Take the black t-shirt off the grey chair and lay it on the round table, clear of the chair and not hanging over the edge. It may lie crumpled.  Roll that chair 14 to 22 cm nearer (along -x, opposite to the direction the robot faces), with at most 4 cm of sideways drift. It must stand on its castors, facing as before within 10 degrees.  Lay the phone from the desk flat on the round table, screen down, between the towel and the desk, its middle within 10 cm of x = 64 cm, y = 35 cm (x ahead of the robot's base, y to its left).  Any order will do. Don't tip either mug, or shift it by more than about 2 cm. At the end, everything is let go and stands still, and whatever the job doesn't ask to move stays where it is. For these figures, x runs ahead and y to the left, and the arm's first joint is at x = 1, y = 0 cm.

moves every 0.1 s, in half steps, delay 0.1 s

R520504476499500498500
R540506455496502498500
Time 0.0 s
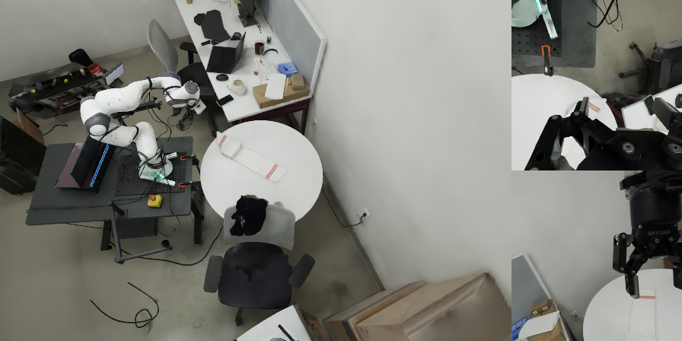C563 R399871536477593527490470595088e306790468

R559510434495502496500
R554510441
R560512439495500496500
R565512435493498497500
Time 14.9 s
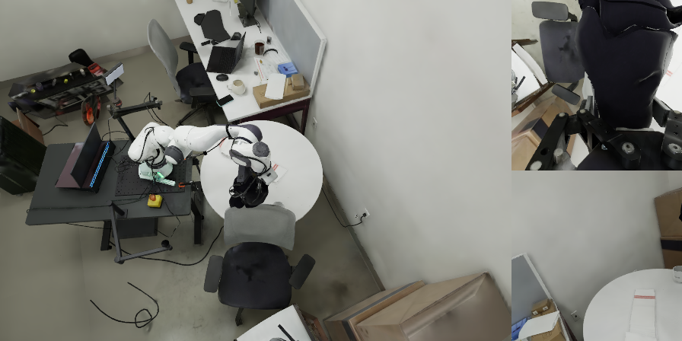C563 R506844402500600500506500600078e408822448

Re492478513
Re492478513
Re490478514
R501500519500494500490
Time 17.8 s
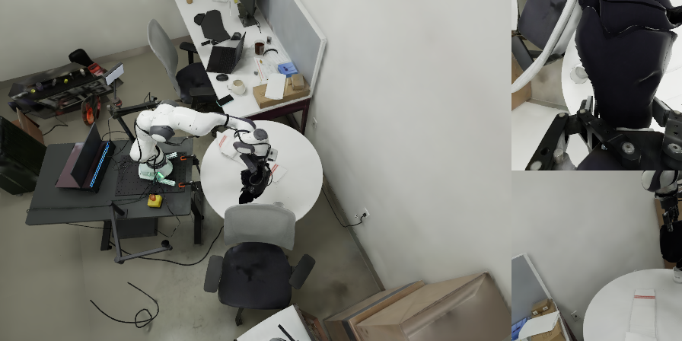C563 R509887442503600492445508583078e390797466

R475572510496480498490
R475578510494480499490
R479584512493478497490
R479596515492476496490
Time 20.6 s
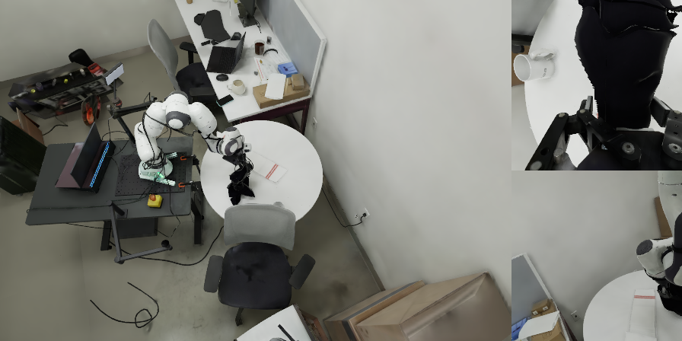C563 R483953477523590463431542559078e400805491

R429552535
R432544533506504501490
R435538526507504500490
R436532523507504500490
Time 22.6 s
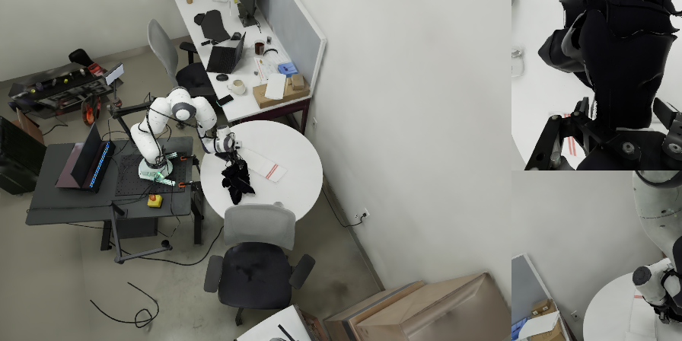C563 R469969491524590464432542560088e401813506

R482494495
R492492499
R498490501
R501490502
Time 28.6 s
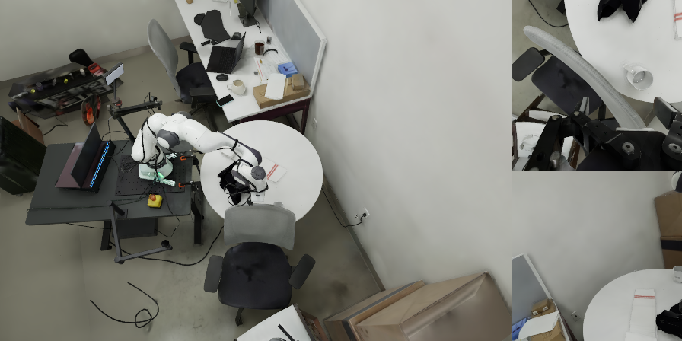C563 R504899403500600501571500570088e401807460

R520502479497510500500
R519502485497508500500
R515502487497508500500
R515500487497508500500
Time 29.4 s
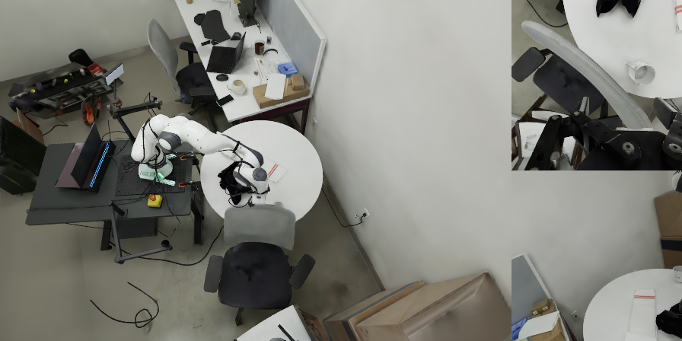C563 R506899401500600500574500567088e403810459

hold
hold
hold
R496498501
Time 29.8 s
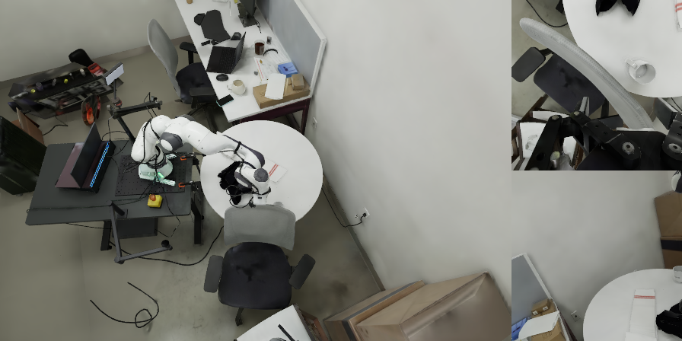C563 R507899400500600500574500567088e404811459

R496498501
R497498502
R497498502
R497498502
R497498502
R497498502
R497528502
R497558502
R497570502
R504588499
R509596499
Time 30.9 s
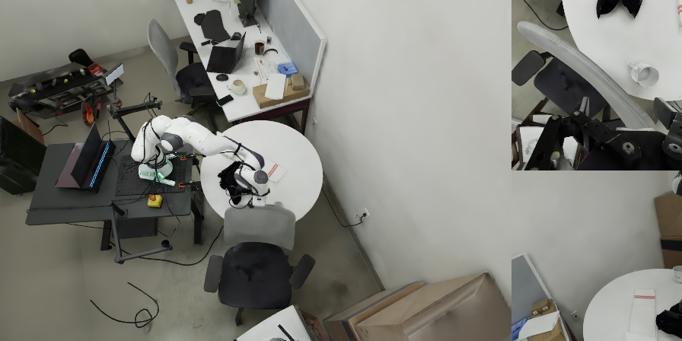C563 R506904400498600501575501566088e405812459

R509588499
R510576498
R510556498497498495500
R510538498498498494500
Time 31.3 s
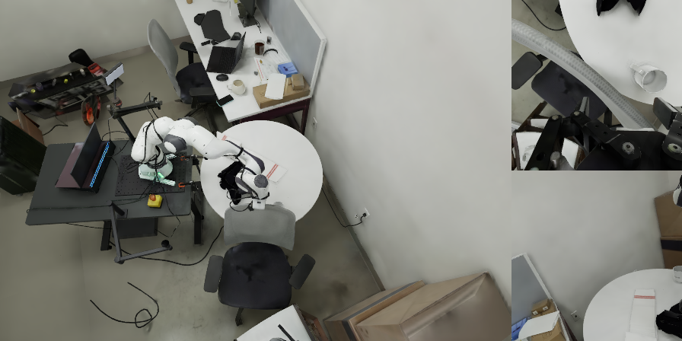C563 R505916401497600501575501566088e407815459

R509522499498496494500
R509514499498496494500
R509510499499496496460
R507510500499496496460
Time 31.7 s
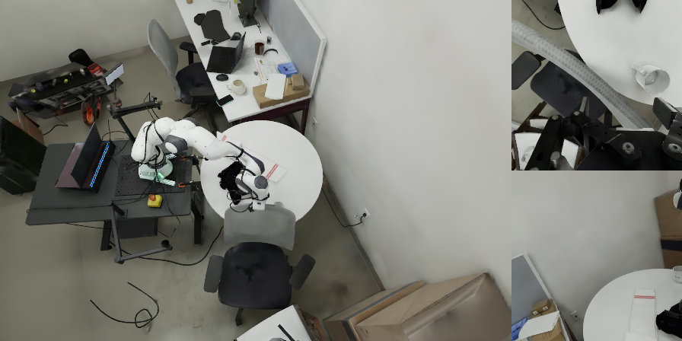C563 R506919400498600500576501566084e408817458

R507510500499496496460
R507510500499496496460
R506508498499496496460
R504506499499498498460
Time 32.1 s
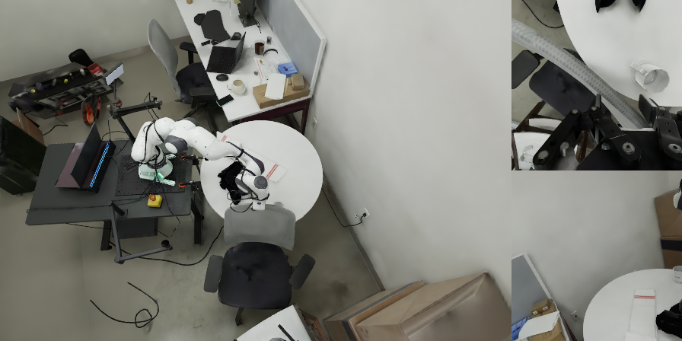C563 R506919400499600500575501566054e408817458

R503506500499502498460
R501506502499504498460
R501506502499504498460
R501506502
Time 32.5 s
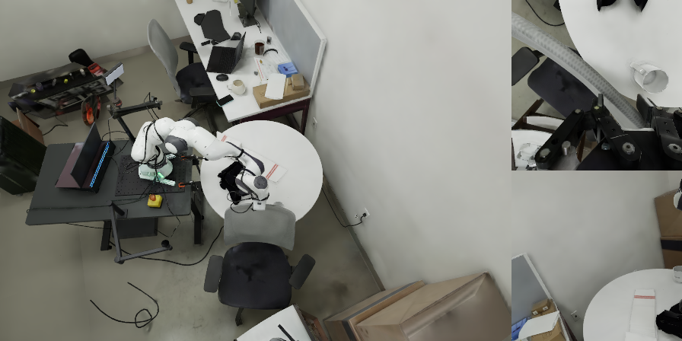C563 R507919400499600500573501568050e408817458

R501506502
R501506502
R500506503
R496506501
R491506501
R481506501
R473506499
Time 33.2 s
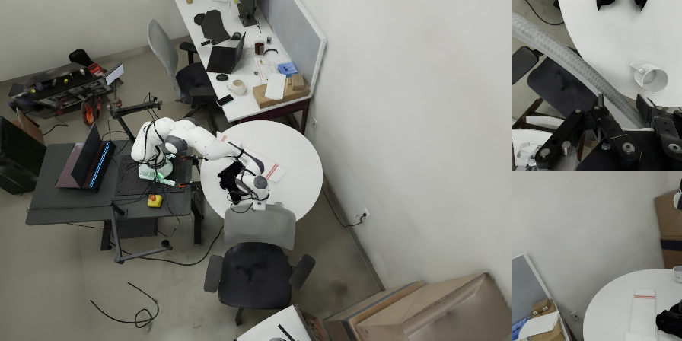C563 R507919400500600500573500568050e408816458

R460506499
R444508497
R432508496502506503490
R419508496502506506490
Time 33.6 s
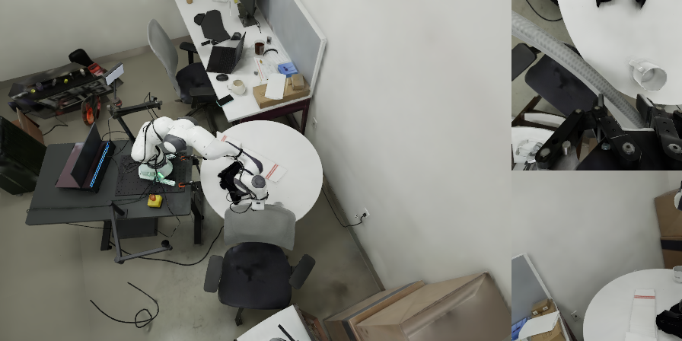C563 R506919400503600499573499569050e406814459

R409508495503506508490
R404508496503508508490
R402508495503508508490
R401508494503510508490
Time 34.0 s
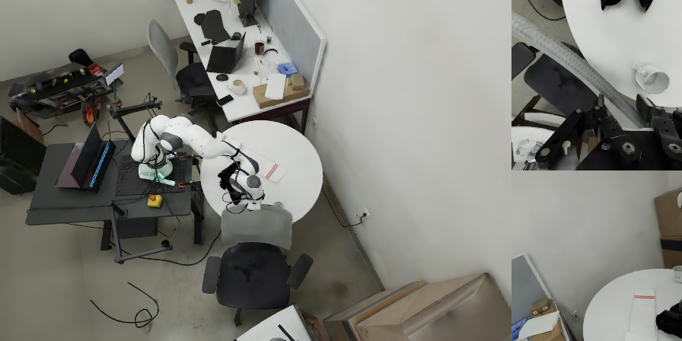C563 R501919400504600499571498570049e403810459

R401508494503510508490
R401508494503512508490
R402508495504512509490
R402508495504512509490
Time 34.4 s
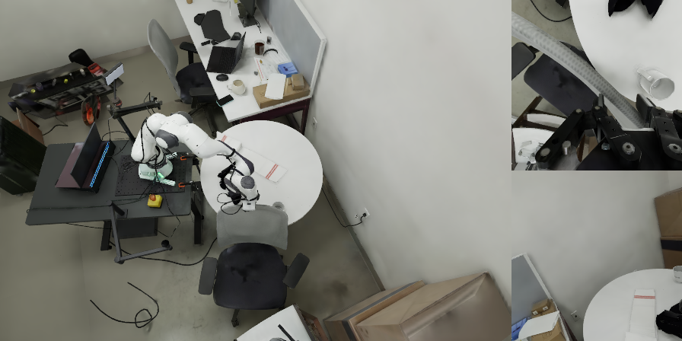C563 R493919399504600499571498571049e399805460

R402508495504512509490
R402508495501512509490
R401508498501512509490
R401508498503512508490
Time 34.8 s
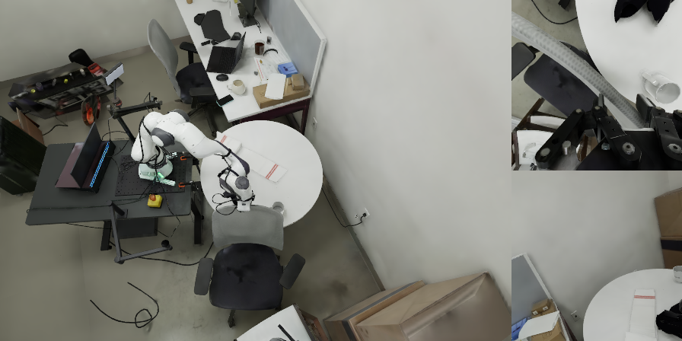C563 R487919398504600499571498570049e396802460

R401508498504512509490
R401508498504512509490
R401508498504512509490
R400508497504512509490
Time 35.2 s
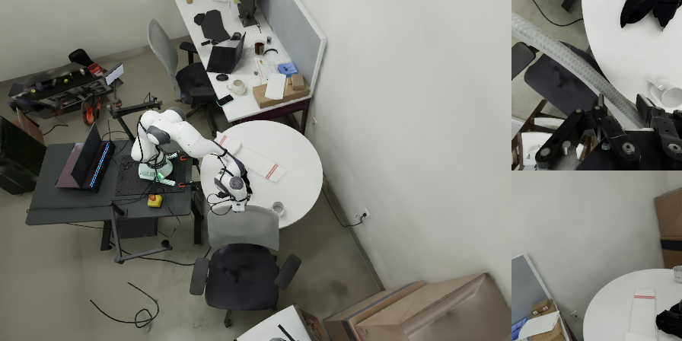C563 R480919398504600499571498570049e392799461

R398508498504510509490
R398508498504510509490
R401508498504510509490
R407508499504510509490
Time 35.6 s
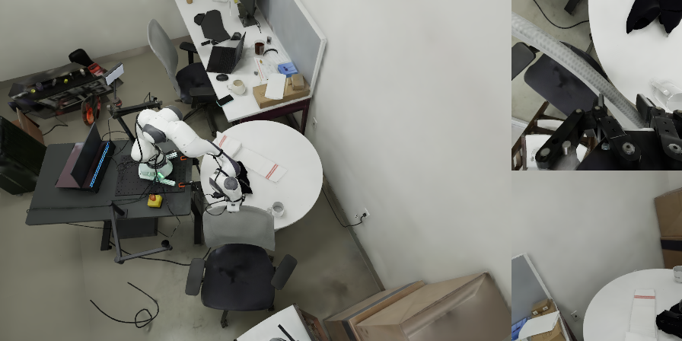C563 R472919397504600499571498570049e387796461

R420508500503512508490
R424506499503512508490
R430506500503510508490
R437506500503510508490
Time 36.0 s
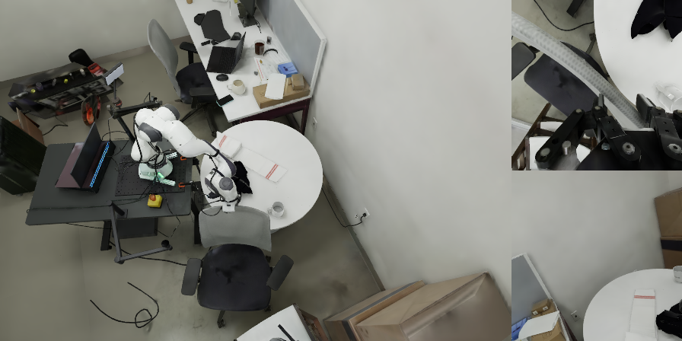C563 R467919397504600499572498570049e384794461

R437506500503510508490
R438506499503510508490
R438506499503508508490
R440506498503508508490
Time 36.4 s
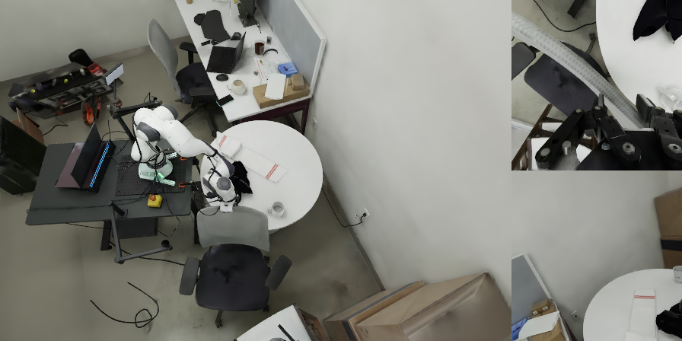C563 R465919397504600499572498569049e383793461

R443506498504508509490
R446506499504510509490
R447506498503510508490
R450506498503510508490
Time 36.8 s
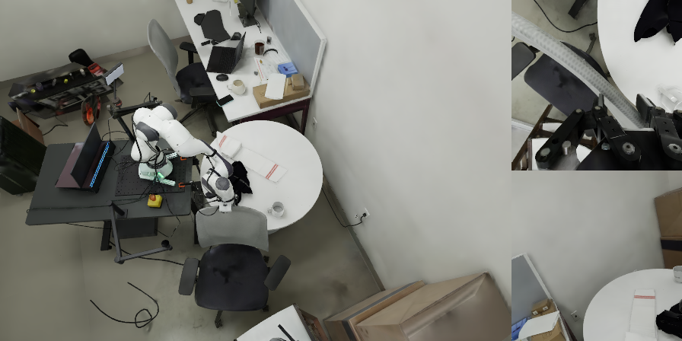C563 R464919397504600499572498570049e382792461

R450506498503510508490
R452506497503510508490
R453506499504510509490
R454506498504510509490
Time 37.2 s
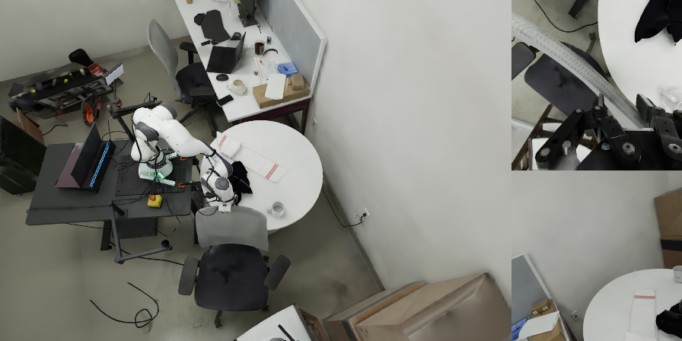C563 R463919397504600499572498570049e381792461

R457506498503510508490
R463506499503508508490
R468506500503508508490
R474506501503508508490
